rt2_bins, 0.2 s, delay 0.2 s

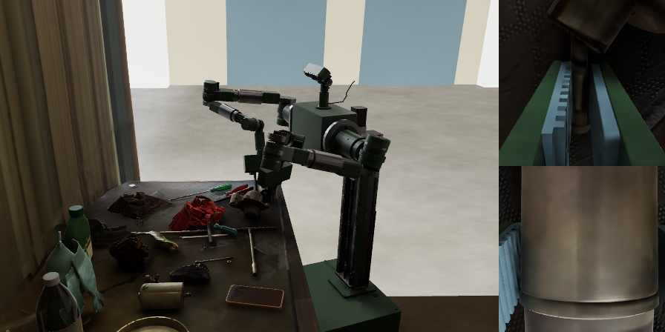R 253 -42 35, 8 41 -91, 98 -18 1, 52. L 253 42 29, 8 -18 -98, -93 -38 -1, 8. Camera 947 1676 818, -32 -88 -34, -94 34 0

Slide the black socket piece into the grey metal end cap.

0 128 128 128 128 128 128 165 127 126 128 128 128 128 255
